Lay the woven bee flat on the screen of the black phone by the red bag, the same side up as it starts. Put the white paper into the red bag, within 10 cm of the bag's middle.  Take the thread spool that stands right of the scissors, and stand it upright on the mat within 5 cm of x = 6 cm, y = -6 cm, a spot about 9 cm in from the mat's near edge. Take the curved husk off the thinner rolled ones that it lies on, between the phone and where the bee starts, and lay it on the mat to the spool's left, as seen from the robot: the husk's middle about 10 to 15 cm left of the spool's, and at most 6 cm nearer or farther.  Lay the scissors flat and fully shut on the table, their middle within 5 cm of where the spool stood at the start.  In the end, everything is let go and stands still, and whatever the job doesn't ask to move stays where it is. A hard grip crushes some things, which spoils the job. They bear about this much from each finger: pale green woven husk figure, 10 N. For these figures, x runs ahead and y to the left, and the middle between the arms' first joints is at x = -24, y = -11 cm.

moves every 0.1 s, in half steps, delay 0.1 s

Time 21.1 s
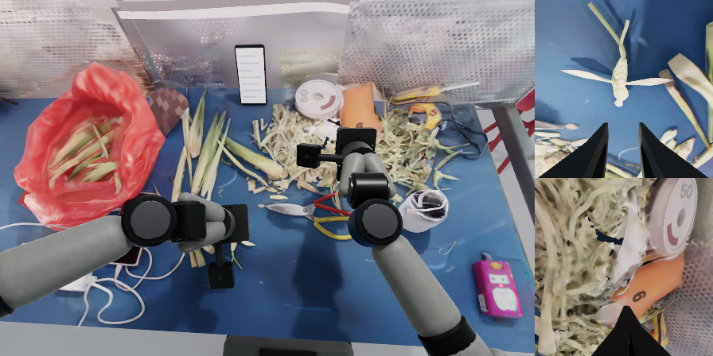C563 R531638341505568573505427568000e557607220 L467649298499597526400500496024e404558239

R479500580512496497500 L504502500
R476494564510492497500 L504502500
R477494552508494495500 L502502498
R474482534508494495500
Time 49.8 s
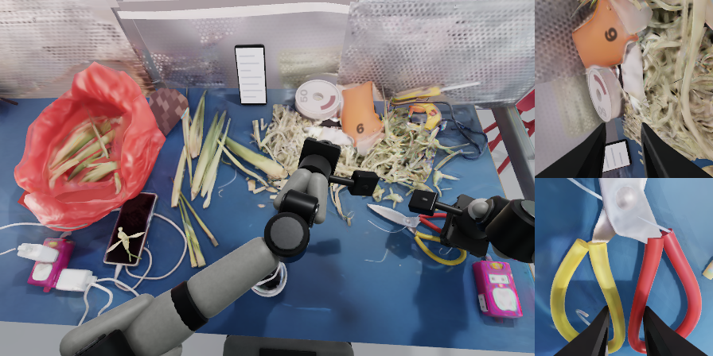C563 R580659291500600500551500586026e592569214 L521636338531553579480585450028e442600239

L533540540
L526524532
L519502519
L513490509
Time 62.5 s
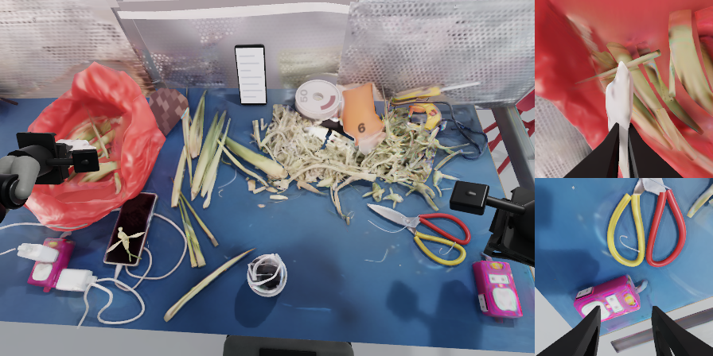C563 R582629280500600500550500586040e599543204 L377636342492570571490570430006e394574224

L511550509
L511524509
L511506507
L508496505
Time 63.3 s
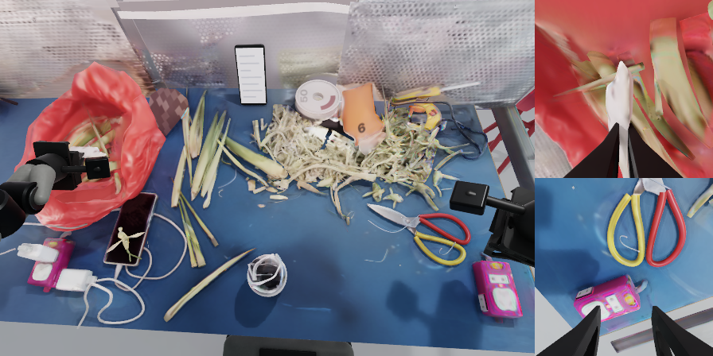C563 R582629280500600500550500586040e599543204 L378642343492570571491571430006e397578226

hold
hold
hold
hold
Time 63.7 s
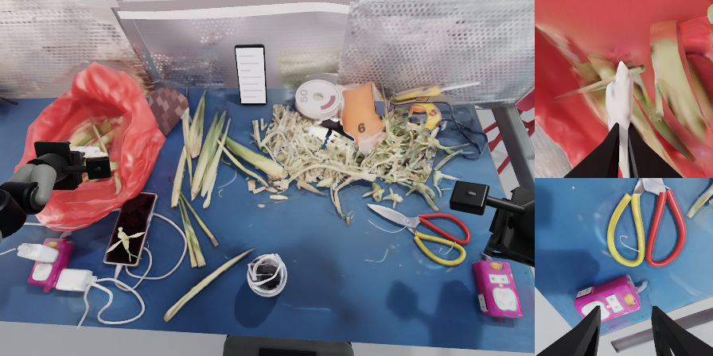C563 R582629280500600500550500586040e599543204 L378642343493570571490571430006e397578226

hold
L500500500500500500519
L500500500500498500519
L500500500500498500512
hold
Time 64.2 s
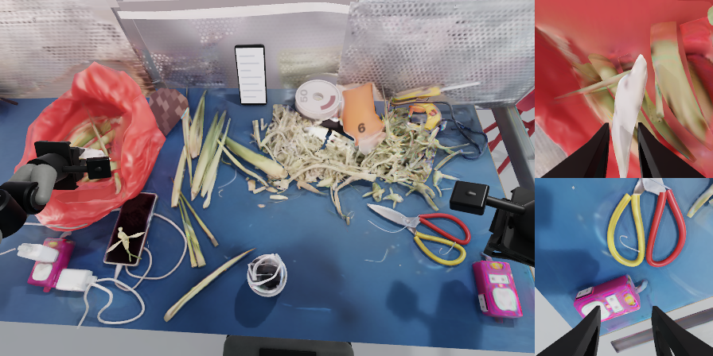C563 R582629280500600500550500586040e599543204 L379642344493569572490571430024e397578226

hold
hold
hold
L501478492
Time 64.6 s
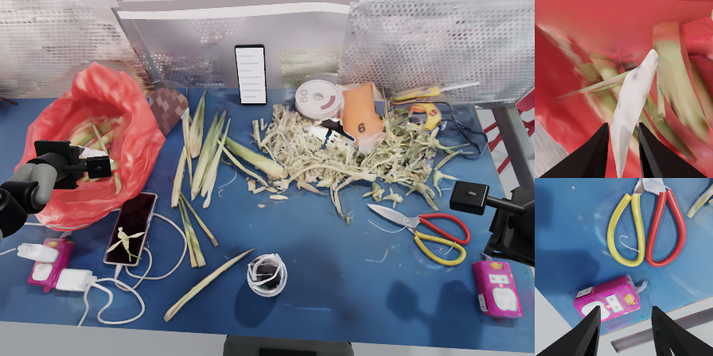C563 R582629280500600500550500586040e599543204 L379642344493569572490571430024e397578226

L501456482
L496436470
L487430463
L491412455
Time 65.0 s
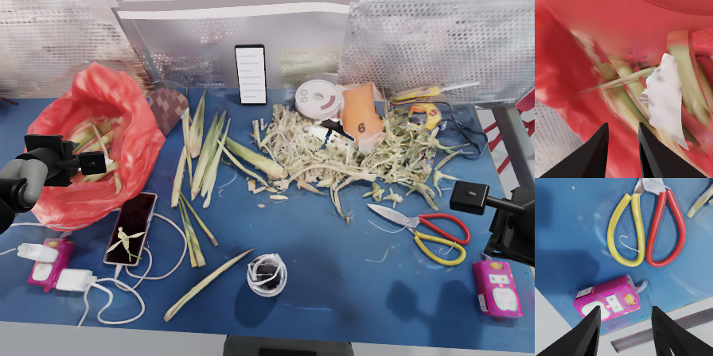C563 R582629280500600500550500586040e599543204 L382630340494568573491572431024e390567220

L492398448
L488408443498500506500
L484424439499500508500
L482454441496500506500
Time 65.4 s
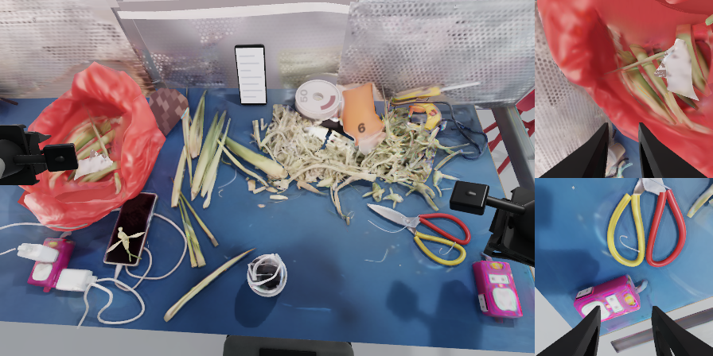C563 R582629280500600500550500586040e599543204 L382612331494568573491572432024e385546215

L485466453
L495472480
L500482498
L500494500
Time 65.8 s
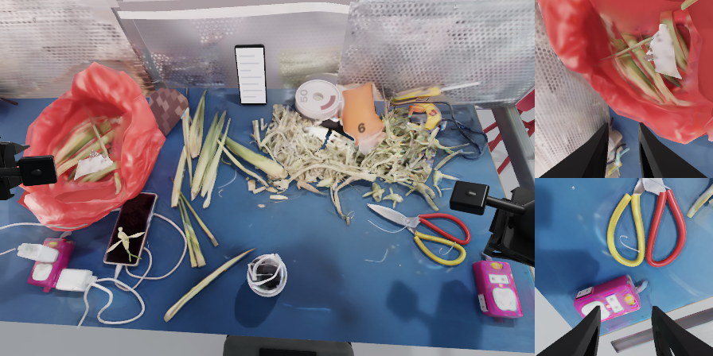C563 R582629280500600500550500586040e599543204 L380607324492569572490571430024e387530213

hold
hold
hold
hold
hold
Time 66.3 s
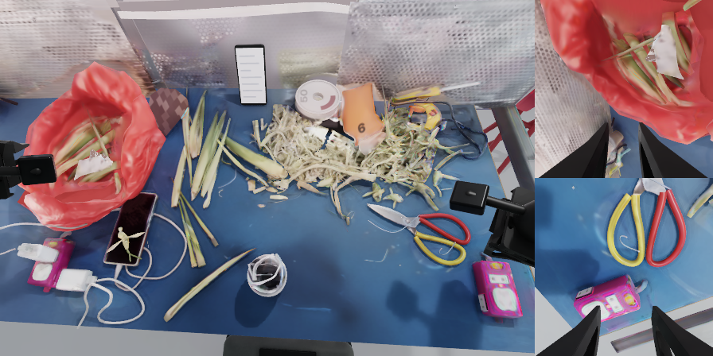C563 R582629280500600500550500586040e599543204 L380607324492569572490571430024e387529213

hold
hold
hold
hold
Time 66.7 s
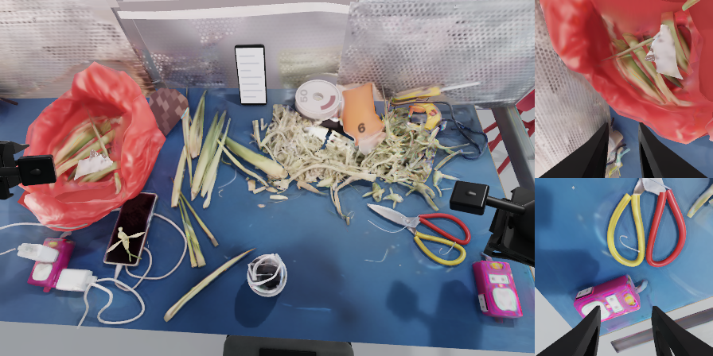C563 R582629280500600500550500586040e599543204 L380607323492569572490571430024e387529213

hold
hold
hold
hold
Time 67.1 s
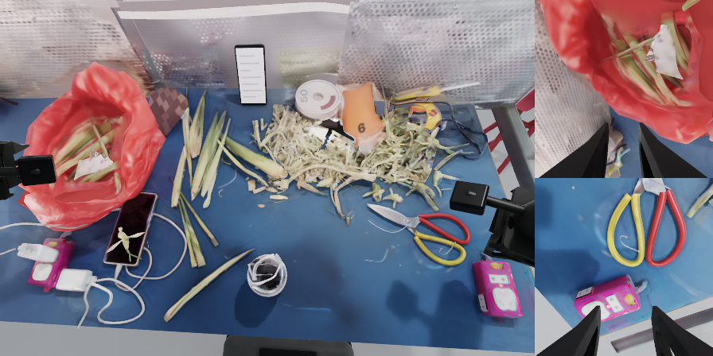C563 R582629280500600500550500586040e599543204 L380607323492569572490571430024e387529213

done
